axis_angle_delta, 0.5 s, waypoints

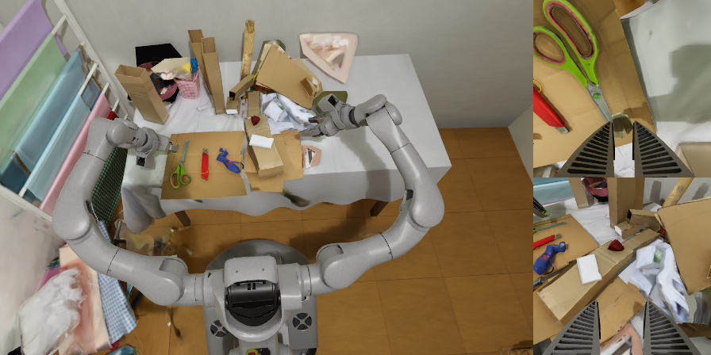R 581 -240 178, 43 51 -75, 77 -63 1, 64. L 596 306 78, 42 -20 -89, 40 92 -1, 27. Camera -147 -30 1165, 47 -3 -88, -8 -100 -1

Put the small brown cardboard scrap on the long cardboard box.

right position: 0.5 -2.6 0.0; rotation: 1.00 -0.02 0.01 1.5; gripper: 6.5
left position: -1.8 -8.7 1.1; rotation: 0.45 -0.80 -0.40 0.6; gripper: 2.5
